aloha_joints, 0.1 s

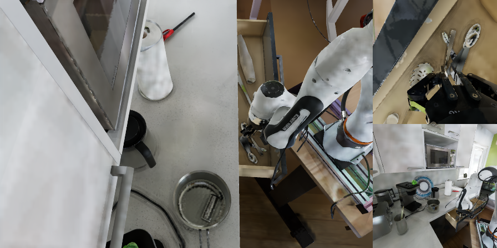R joints -19 13 -12 -161 30 173 23, 219 274 -136, 0 0 -100, -11 99 0, 21. Camera -79 734 948, 39 -20 -90, -48 -88 -1
[-0.327, 0.224, -0.214, -2.815, 0.522, 3.028, 0.398, 0.24]

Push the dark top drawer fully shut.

[-0.253, 0.168, -0.304, -2.843, 0.444, 2.998, 0.452, 0.23]
